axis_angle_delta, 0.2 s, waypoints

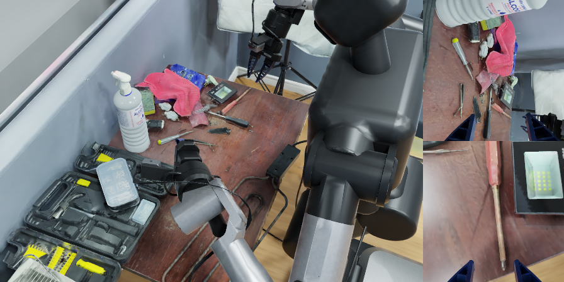R 363 -384 63, 18 53 -83, 94 -33 0, 32. L 390 136 234, 59 -69 -43, 13 -45 89, 41. Camera 22 746 1131, 26 -58 -77, -91 -41 0

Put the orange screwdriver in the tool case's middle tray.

right position: 0.5 0.7 -0.7; rotation: -0.30 -0.88 0.36 2.2; gripper: 2.3
left position: 0.0 0.0 0.0; rotation: 0.71 -0.70 -0.01 0.1; gripper: 4.0
